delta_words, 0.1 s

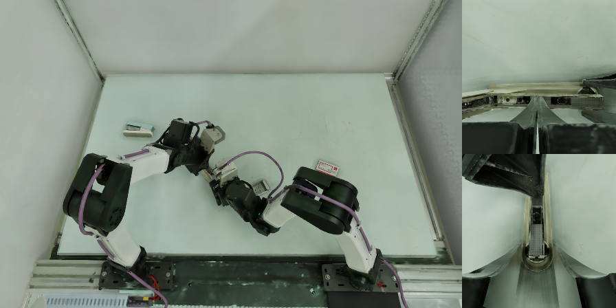R -67 952 463, -55 33 77, 81 0 58, 38. L -106 929 521, 54 74 39, 60 -1 -80, 0. Camera 973, -2 86 52, 100 3 0

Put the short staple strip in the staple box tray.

R right 3 down 4 near 2 tipnear 1 tipright 1 close 38 L left 3 down 5 tipnear 2 cw 1 tipleft 1
